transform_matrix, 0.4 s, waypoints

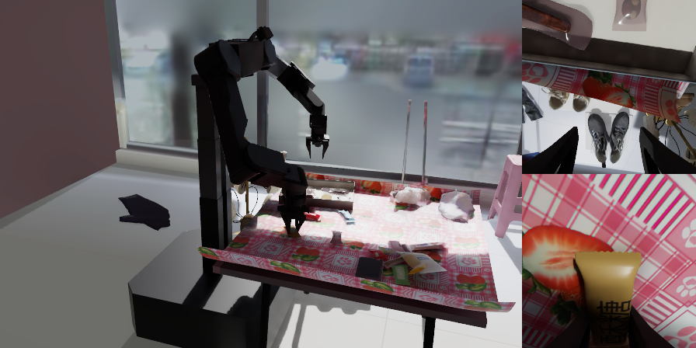R 373 -156 13, -1 0 -100, 83 56 0, 29. L 348 340 144, 0 0 -100, -97 -24 0, 52. Base. Camera 747 -1612 778, -30 89 -34, 95 32 0
right matrix: -0.563 0.827 -0.005 0.373 0.827 0.563 0.002 -0.156 0.005 -0.003 -1.000 0.013; gripper: 0.029
left matrix: 0.241 -0.971 0.004 0.348 -0.971 -0.241 0.003 0.340 -0.001 -0.005 -1.000 0.144; gripper: 0.052
base: 0.000 0.000 0.000

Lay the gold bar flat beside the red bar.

right matrix: -0.566 0.824 -0.023 0.366 0.825 0.566 -0.010 -0.156 0.005 -0.024 -1.000 0.019; gripper: 0.025
left matrix: 0.241 -0.971 0.005 0.348 -0.971 -0.241 0.001 0.339 0.000 -0.006 -1.000 0.144
base: 0.000 0.000 0.001
